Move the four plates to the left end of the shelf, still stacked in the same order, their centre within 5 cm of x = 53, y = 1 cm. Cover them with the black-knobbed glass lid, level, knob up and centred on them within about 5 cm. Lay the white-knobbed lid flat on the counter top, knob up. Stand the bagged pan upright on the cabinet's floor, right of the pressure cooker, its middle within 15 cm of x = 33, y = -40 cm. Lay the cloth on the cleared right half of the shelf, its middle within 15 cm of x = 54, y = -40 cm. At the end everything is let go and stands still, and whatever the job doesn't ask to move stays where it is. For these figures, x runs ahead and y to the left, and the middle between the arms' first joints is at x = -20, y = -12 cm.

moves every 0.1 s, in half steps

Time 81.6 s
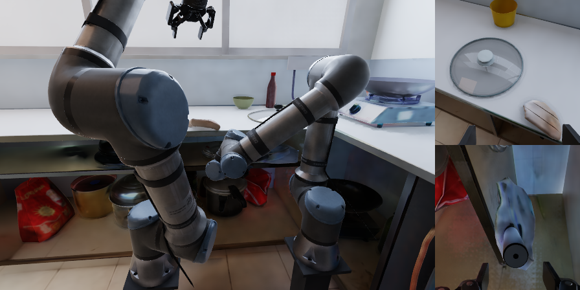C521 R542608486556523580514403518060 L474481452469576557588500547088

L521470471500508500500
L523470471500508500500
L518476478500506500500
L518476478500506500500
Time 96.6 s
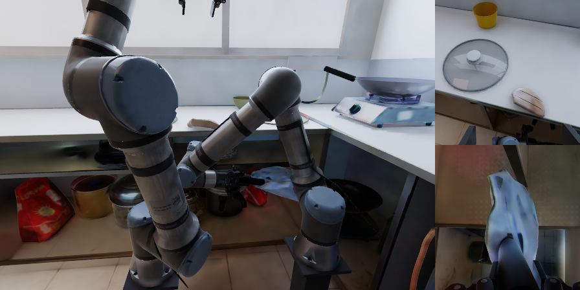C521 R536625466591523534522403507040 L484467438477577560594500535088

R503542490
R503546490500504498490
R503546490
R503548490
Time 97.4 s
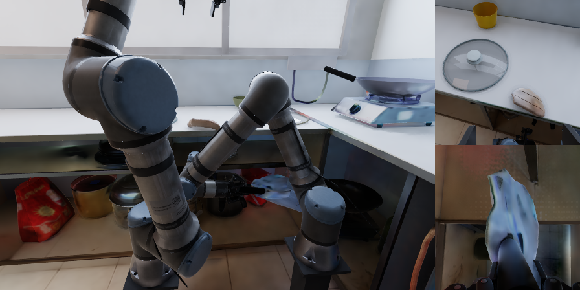C521 R537636464592522532522403506040 L484467438477577560594500535088

R505546489
R505548487
R505548487500502500490
R505548487
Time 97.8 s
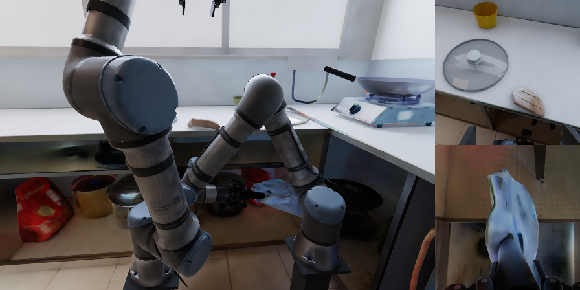C521 R537642463592522531522403506040 L484467438477577560594500535088

R503548490
R503548490500504500490
R503548490
R503548490
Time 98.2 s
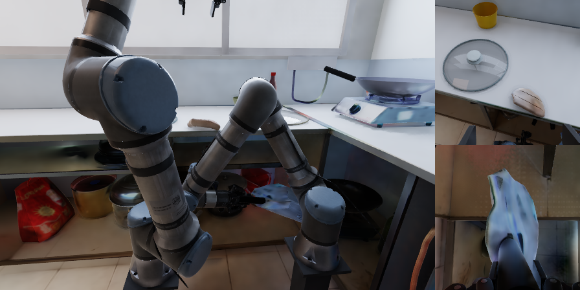C521 R538647462593523530522403506040 L484467438477577560594500535088

R505548489
R505548487
R505548487
R505548487
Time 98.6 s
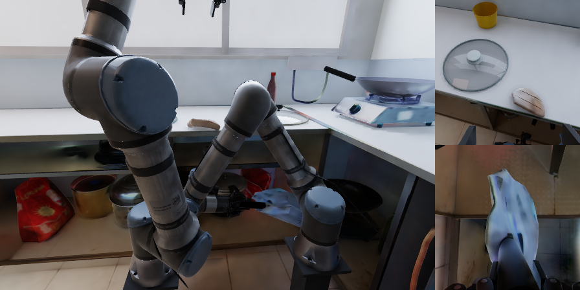C521 R538653460593523530522403505040 L484467438477577560594500535088

R503548490
R503548490
R503548490
R503548490
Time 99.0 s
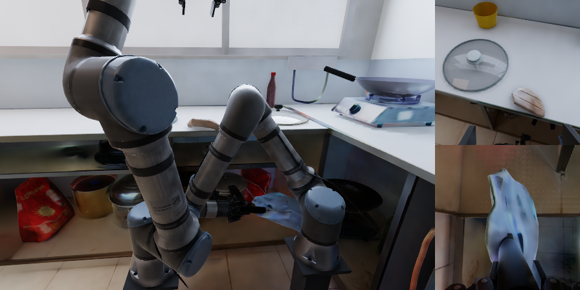C521 R538659459593523530522403505040 L484467438477577560594500535088

R505548487
R505548487500498498490
R505548487
R503548488500496498490
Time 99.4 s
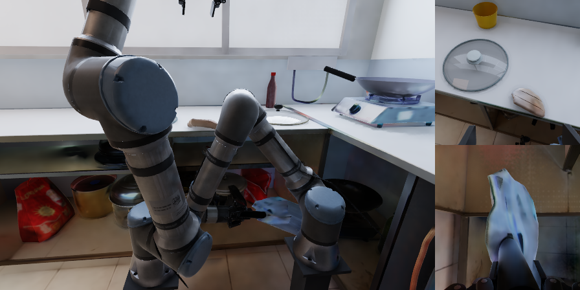C521 R539665458593522530522403506040 L484467438477577560594500535088

R503548490
R503546490500496500490
R503546490500494500490
R505548489500492500490
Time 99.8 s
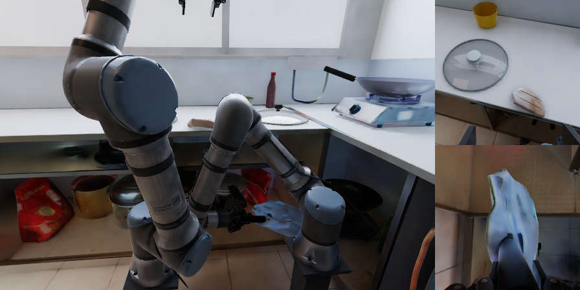C521 R539671457592522532522403506040 L484467438477577560594500535088

R505548487500492500490
R505548487500490500490
R503548490500490500490
R503548490500490498490
